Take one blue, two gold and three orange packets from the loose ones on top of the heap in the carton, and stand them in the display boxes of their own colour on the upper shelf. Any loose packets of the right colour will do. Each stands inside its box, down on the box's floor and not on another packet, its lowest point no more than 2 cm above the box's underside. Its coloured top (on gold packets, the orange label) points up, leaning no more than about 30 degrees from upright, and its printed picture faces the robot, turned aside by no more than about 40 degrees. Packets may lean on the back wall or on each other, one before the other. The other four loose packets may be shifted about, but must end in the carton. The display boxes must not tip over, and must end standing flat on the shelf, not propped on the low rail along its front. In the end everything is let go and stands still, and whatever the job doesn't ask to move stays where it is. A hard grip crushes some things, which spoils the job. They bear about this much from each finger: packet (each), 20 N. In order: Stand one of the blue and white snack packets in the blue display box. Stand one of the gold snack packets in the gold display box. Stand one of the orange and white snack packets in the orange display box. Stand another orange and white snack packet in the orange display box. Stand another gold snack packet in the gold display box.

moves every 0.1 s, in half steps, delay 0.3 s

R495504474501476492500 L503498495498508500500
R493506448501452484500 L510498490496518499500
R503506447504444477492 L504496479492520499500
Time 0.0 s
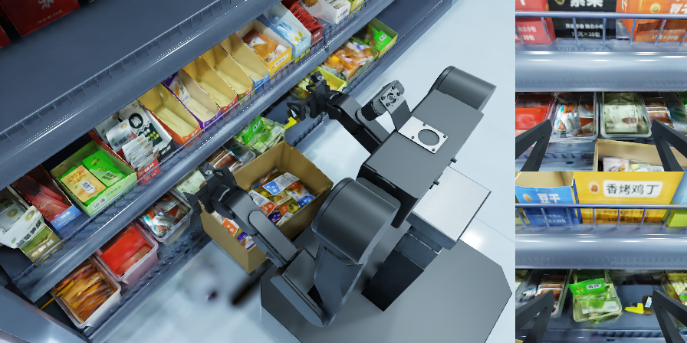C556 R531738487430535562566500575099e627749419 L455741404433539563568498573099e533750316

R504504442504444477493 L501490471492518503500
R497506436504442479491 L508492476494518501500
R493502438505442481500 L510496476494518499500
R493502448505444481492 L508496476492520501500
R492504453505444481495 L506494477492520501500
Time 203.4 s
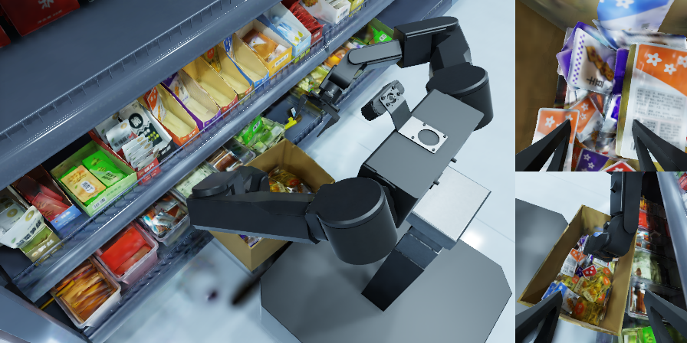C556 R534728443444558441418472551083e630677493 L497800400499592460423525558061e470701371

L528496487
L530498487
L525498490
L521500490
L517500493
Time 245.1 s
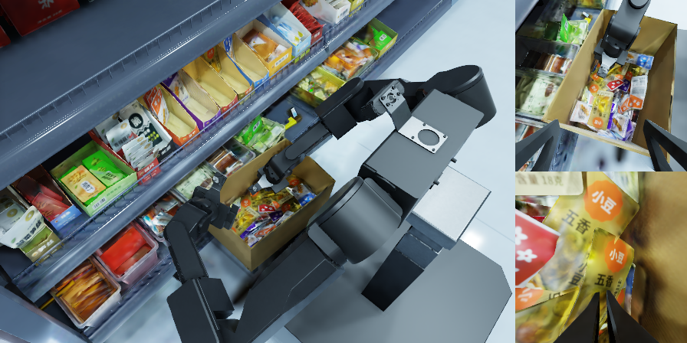C556 R506806437475596510440477577007e570714468 L476743390537566565586501449083e475702287

hold
R496500501505498505500
R494502503510496510500
R499508504512494510500
R507514495509492506500
R508516490507494503500
R510518488
R512520488
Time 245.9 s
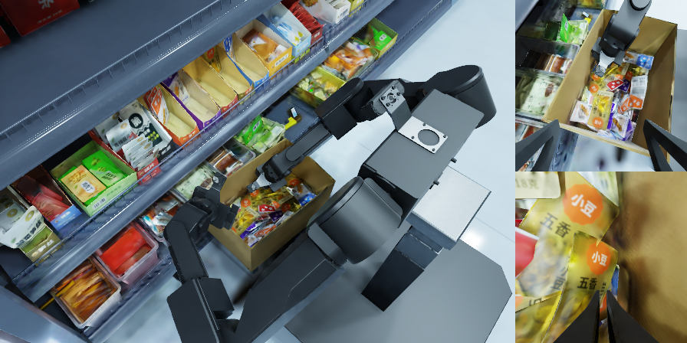C556 R503805441469594516442468575007e570714468 L476743390537566565586501449083e475702287

R514524489
R519526493
R519528495
R518528497
R518528497
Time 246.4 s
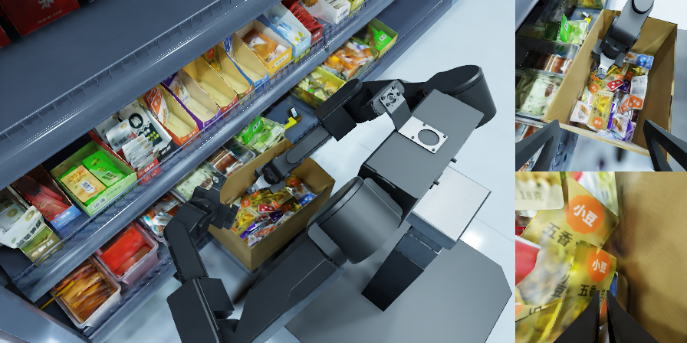C556 R502805439466593516442465573007e569715467 L476743390537566565586501449083e475702287

R518528497
R520530497
R517526495
R517522495
R518518497
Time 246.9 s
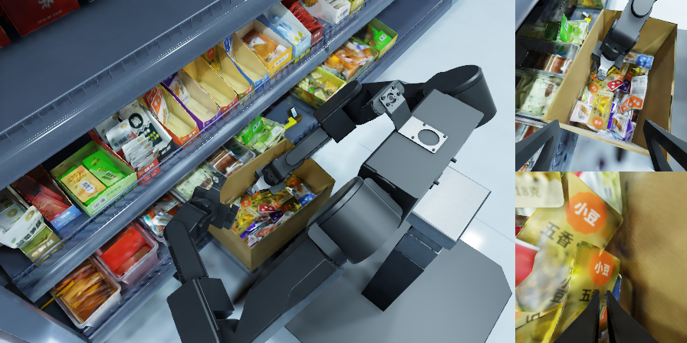C556 R502808439466592517442465574007e569716466 L476743390537566565586501449083e475702287

R518518497
R518518497
R516514497
R514514498
R500500500500500500500
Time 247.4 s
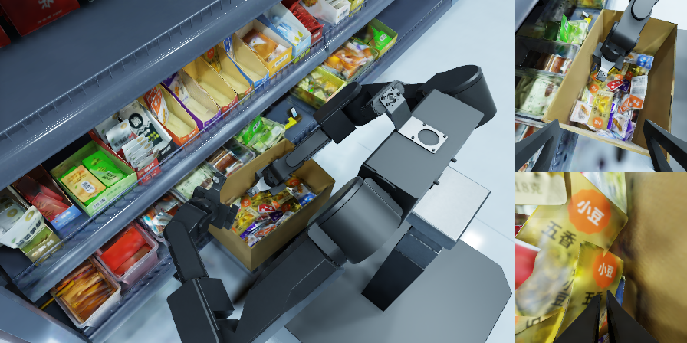C556 R502809439466592517442465573007e569716465 L476743390537566565586501449083e475702287

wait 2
R500496500
R500494500
R500492500
R500490500
R498490500
R496488503
R496488503
R494486503
R494486503
R498486498
R501486496
R505486491
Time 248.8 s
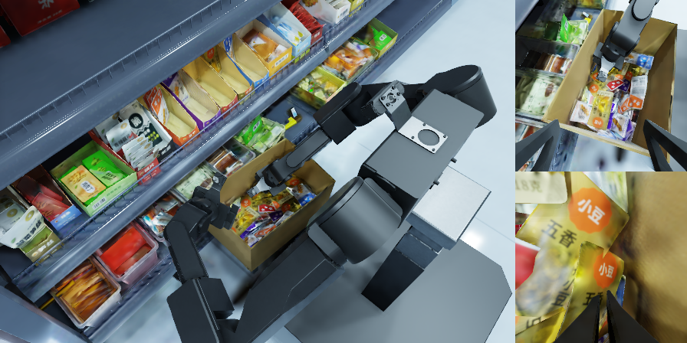C556 R502809439466592517442465573007e569716465 L476743390537566565586501449083e475702287

R508492488
R510496490
R511500494
R513498492
R515498491
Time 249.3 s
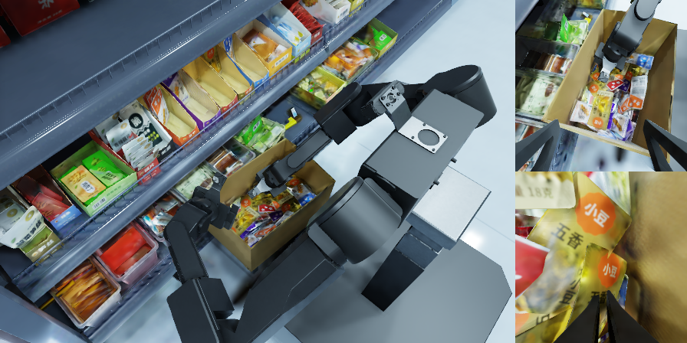C556 R503808438466592518442464573007e569716465 L476743390537566565586501449083e475702287

R516496489
R518496489
R516496487
R516500487
R516504487
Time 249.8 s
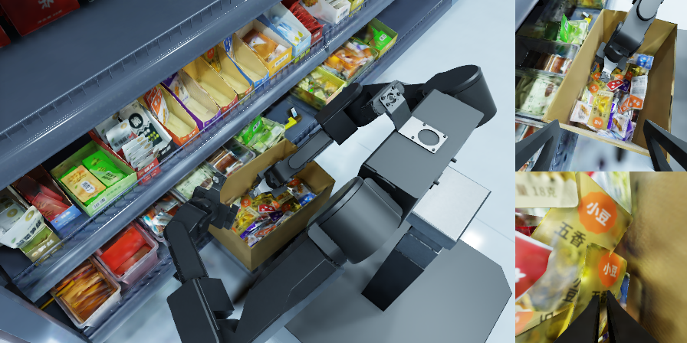C556 R503808437465592518443464573007e570717465 L476743390537566565586501449083e475702287

R518502485
R519500482
R521500480
R523500480
R523500480
